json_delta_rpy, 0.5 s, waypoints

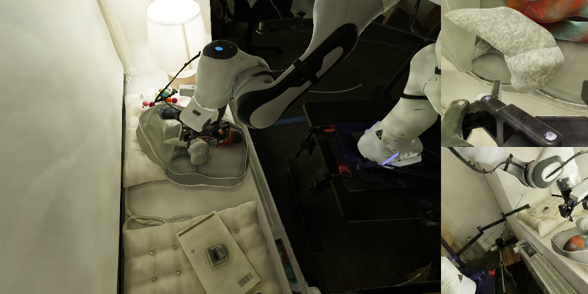R 671 32 155, 17 3 -98, -98 -11 -18, 88. Camera 632 432 756, -3 -55 -84, -100 5 0

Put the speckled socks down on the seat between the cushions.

{"arm": {"position": {"x": 14.1, "y": -1.0, "z": -48.4}, "rotation": {"roll": -0.7, "pitch": 0.2, "yaw": 1.3}}}
